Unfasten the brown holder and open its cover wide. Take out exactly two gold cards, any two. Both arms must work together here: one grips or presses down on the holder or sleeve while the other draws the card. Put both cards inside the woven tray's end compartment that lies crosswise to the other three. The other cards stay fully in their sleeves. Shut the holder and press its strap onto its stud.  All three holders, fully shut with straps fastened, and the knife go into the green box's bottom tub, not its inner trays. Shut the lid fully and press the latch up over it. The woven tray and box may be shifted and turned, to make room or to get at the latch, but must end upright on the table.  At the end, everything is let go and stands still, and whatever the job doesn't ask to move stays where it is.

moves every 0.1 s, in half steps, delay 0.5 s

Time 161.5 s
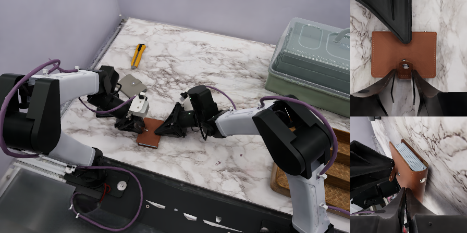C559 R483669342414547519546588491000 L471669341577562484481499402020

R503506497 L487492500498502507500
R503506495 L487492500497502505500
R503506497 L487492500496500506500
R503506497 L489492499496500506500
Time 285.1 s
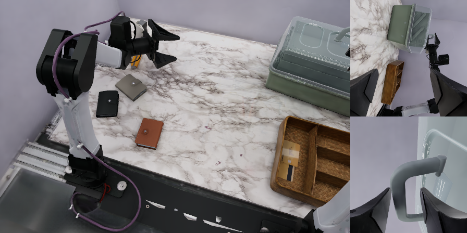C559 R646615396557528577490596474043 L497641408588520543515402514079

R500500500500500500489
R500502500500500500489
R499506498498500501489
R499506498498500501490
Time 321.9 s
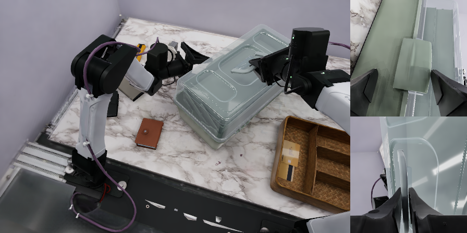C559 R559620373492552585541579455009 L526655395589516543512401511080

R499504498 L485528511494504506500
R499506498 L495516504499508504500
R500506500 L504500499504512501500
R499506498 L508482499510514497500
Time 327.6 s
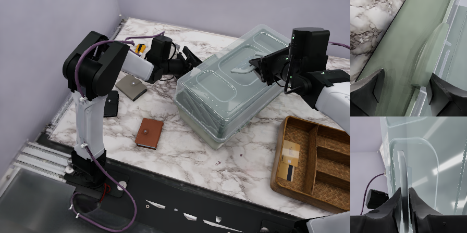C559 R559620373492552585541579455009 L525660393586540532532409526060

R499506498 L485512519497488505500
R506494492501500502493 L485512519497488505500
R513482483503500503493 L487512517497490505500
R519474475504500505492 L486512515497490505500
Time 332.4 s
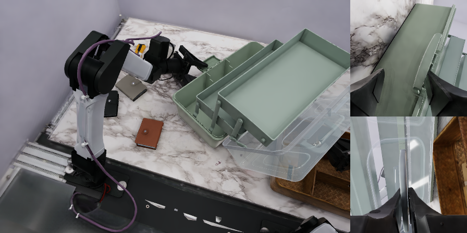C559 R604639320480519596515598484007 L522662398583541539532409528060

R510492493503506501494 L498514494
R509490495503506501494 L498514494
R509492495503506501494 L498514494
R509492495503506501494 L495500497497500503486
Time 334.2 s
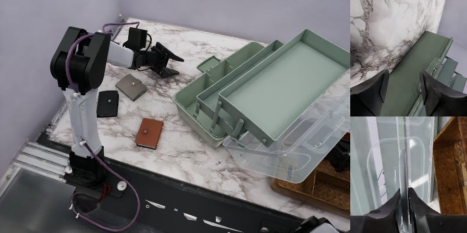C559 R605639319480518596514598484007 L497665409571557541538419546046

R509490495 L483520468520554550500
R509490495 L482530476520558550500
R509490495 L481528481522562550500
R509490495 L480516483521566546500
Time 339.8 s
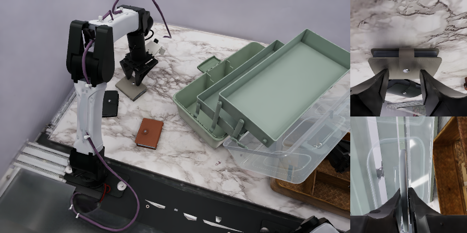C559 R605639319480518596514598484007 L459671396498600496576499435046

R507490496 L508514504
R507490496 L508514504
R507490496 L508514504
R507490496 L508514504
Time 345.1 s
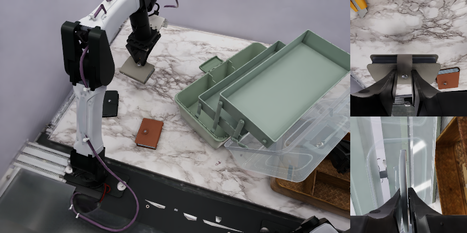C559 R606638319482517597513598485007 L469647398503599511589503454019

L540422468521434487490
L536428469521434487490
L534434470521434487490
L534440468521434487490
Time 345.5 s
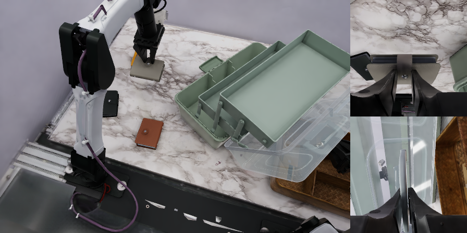C559 R606638319482517597513598485007 L478641394504598517598500482019

L533442471521432487490
L531442473521432487490
L530442476523432486490
L528442476523432486490
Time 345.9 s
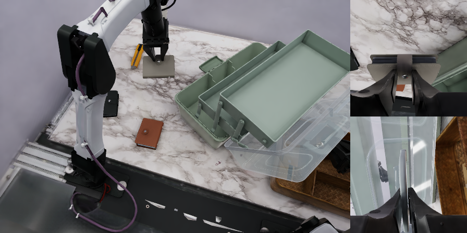C559 R606638319482517597513598485007 L486636392503597525600495508019

L529444472524432488490
L530446469524432488490
L527466460516444499490
L522486451511458507490
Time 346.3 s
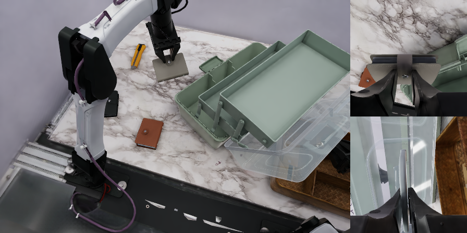C559 R606638319482517597513598485007 L493634388499595531594490533019

L516506446505470515490
L512524448500478521490
L511536448497484522490
L506538448495486523490
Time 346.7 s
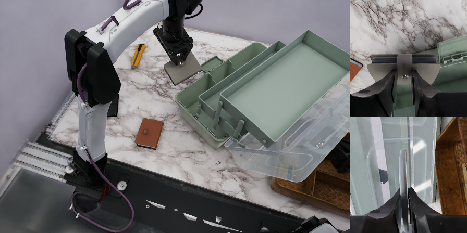C559 R606638319482517597513598485007 L502633385494593536582484555019

L504530448494488521490
L502526447494488521490
L497526453491490518490
L497528457487490513490
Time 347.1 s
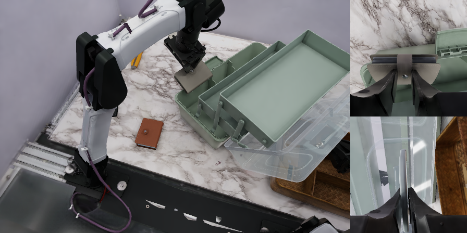C559 R606638319482517597513598485007 L509636378489592536579486560019

L494536462478492505490
L490542463470492499490
L490550461465494495490
L490554461462496493490
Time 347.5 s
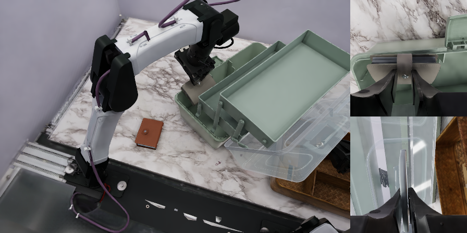C559 R606638319482517597513598485007 L515644372482592534578492562019

L493538473469496489490
L498524475475498487490
L497510478482498491490
L497508478485500492490
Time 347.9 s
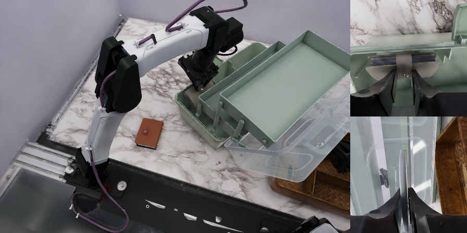C559 R606638319482517597513598485007 L517648368483594528578496563020

L494506481486500494490
L490506482486500494490
L487500485489498497490
L487498485491498497490
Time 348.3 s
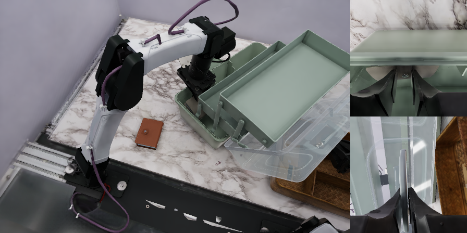C559 R606638319482517597513598485007 L518658365488598513577501564019

L489498485491498497490
L488502483489498497490
L488498483489498497490
L487492485491498499490
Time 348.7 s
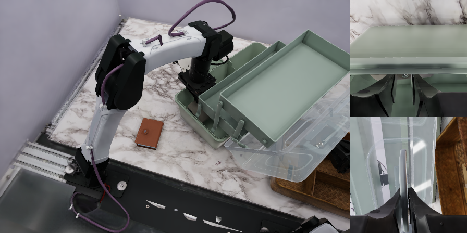C559 R606638319482517597513598485007 L519661365492599508577501564019

L485490486492498501490
L483488487492498502490
L482486489495498504490
L479486488495498504490
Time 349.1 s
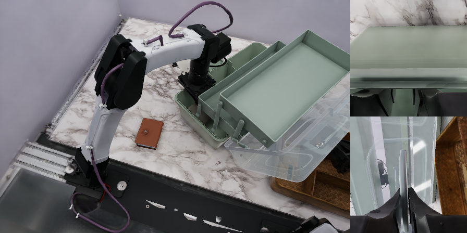C559 R606638319482517597513598485007 L520663364495600506577500564020

L479486488495498504490
L479486488495498504490
L482486491
L483486493
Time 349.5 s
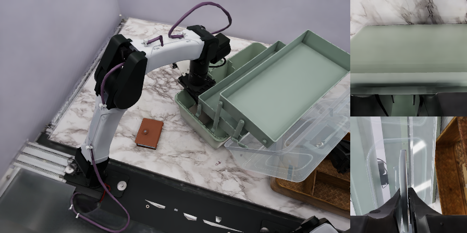C559 R606638319482517597513598485007 L520664364497600504577500564020

L486486496
L489486497
L494488500
L501490502
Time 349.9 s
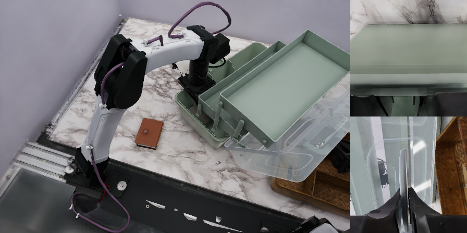C559 R606638319482517597513598485007 L520664363497600503577501564020

L505494503
L508496504
L508498504
L508498504
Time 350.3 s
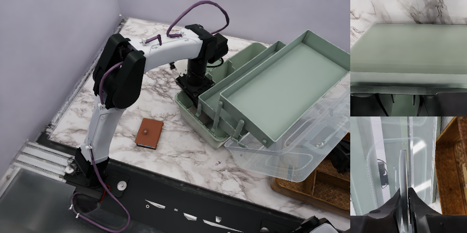C559 R606638319482517597513598485007 L517663362495600500576504565020

L508498504
L508498504
L506498504
L505498503
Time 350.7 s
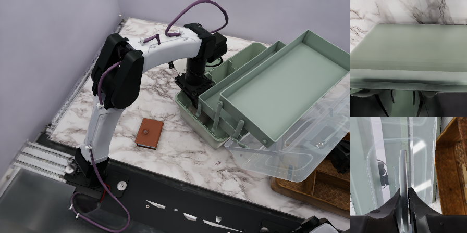C559 R606638319482517597513598485007 L517662362494600501576504565020

L505498503
L505498503
L504498501
L504498501
hold
L503498501500500500527
L503498501500500500527
L503498501500500500523
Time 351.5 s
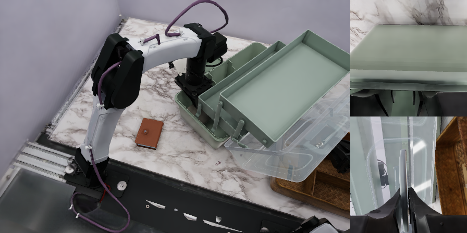C559 R606638319482517597513598485007 L517662362495600501576503565020

hold
hold
hold
hold
L499504498
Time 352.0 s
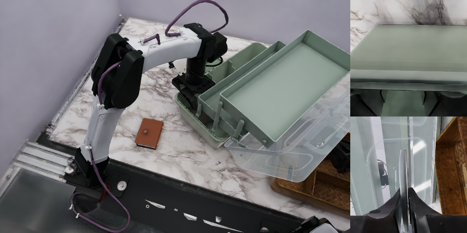C559 R606638319482517597513598485007 L517662362495600502576503565045

L499504498
L499504498
L499504498
L495478504
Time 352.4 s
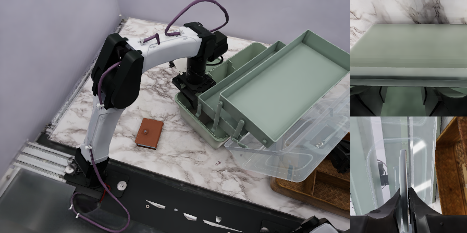C559 R606638319482517597513598485007 L518661363496600502576502565045

L490450509
L481422519501500497500
L468410525501500497500
L445404532503500495500
L432394543508502491500
L417410537508520493500
L409430530507540496500
L408470513503560503500
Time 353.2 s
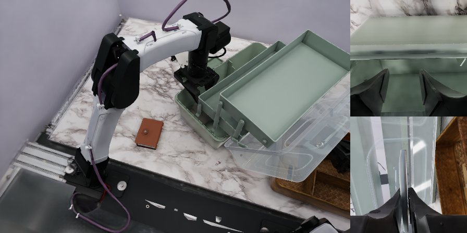C559 R606638319482517597513598485007 L519652365499600506576497565045

L413502503499572509500
L415526496495580512500
L416536494495584512500
L417536497497586509500
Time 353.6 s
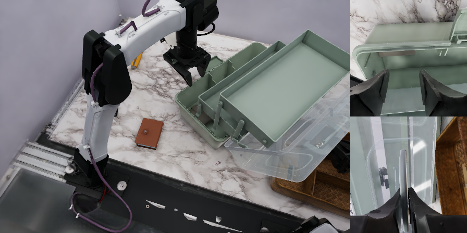C559 R606638319482517597513598485007 L511640373503599511576491564045

L418530501498586507500
L419528503499586504500
L420528505499586503500
L419532503499584503500
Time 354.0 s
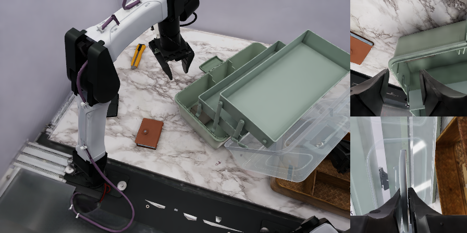C559 R606638319482517597513598485007 L496639374501600509593496536045

L422532504499584503500
L423534504498586501500
L425534503496586501500
L425536503496586501500
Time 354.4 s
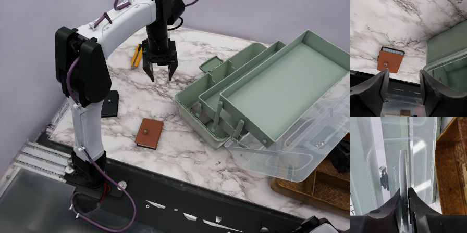C559 R606638319482517597513598485007 L485642374499600507600501505045

L425538503496586501500
L427538501496586499500
L429538500497586497500
L433538501497586497500
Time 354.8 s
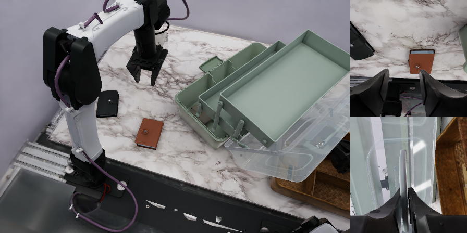C559 R606638319482517597513598485007 L471646374497600505593504464045

L437538499495586497500
L441540498494586496500
L442542496494586496500
L443546493494586494500
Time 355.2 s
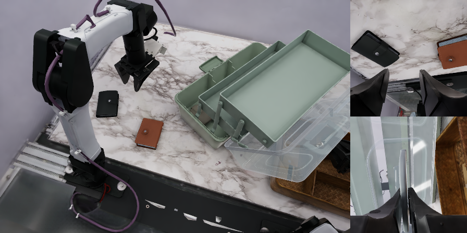C559 R606638319482517597513598485007 L461650373496600503577505436045

L449544491494586494500
L470534497496564493500
L487526500498544492500
L501518502498524492500
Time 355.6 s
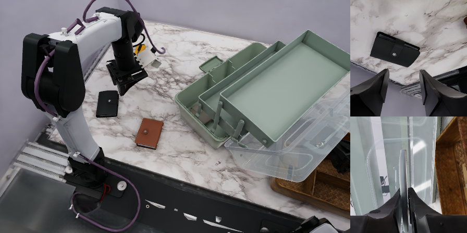C559 R606638319482517597513598485007 L450655372496600501545503411045

L503518497498514492500
L504516492496508493500
L503516491496504493500
L503514489496502493500
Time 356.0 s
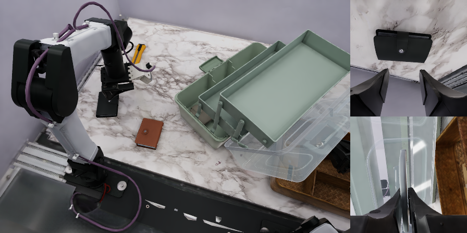C559 R606638319482517597513598485007 L443658371496600500515501401045

L502510493
L501504497
hold
hold
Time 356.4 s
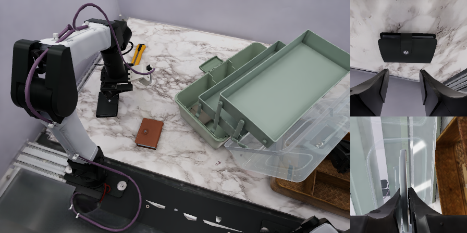C559 R606638319482517597513598485007 L443659372497600501510501400045

hold
hold
L499516503
L497534503
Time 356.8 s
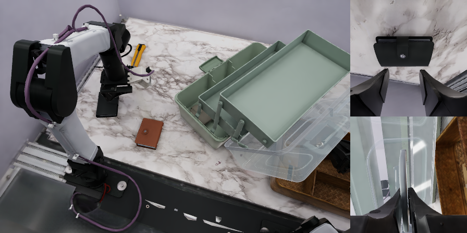C559 R606638319482517597513598485007 L443661371500600499509499400045

L496548506
L494552506
L495546510
L497546509
L500544506
L499540503
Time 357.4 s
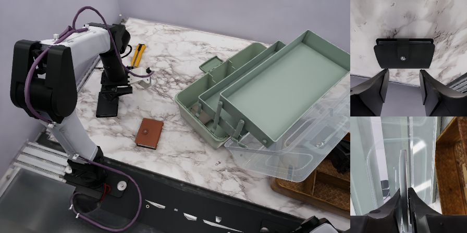C559 R606638319482517597513598485007 L443663371500600500509500400045

L500538500495502504500
L500538500495502504500
L499538498495502504500
L499534498495500504500
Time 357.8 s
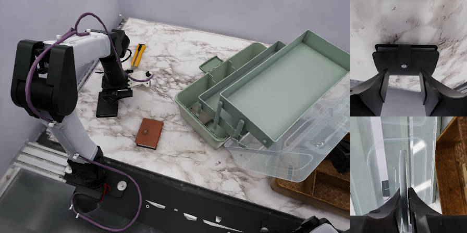C559 R606638319482517597513598485007 L443668372501600502510502400045

L499528498495500504500
L499522498495500504500
L499520498495500504500
L497520499495500504500
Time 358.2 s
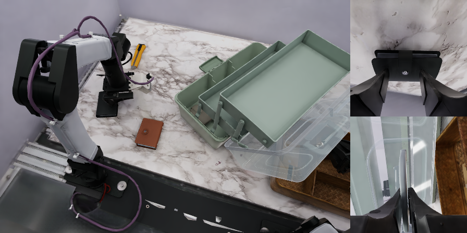C559 R606638319482517597513598485007 L443671372501600502510502400045

L499520498495500504500
L497520499495500504500
L497520499495500504500
L497520499495500504500
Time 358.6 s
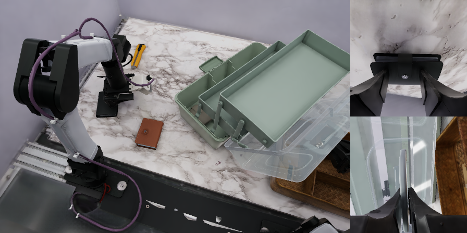C559 R606638319482517597513598485007 L443672372501600502510502400045

L497512499495500504493
L497506499495500504493
L496506499495500504486
L497506503497500503486
L497506505497500503486
L499506504497500503486
L499506504498500501486
L499506504498500501486
L500506506498500501488
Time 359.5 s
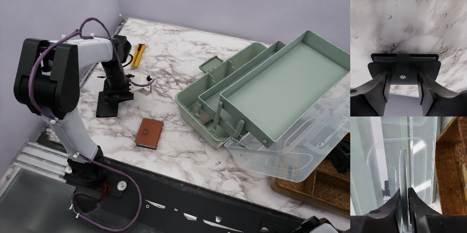C559 R606638319482517597513598485007 L443672371501600501510501400034

L500506506498500501488
L500506506498500501493
L500478506498500501493
L500450506498500501493
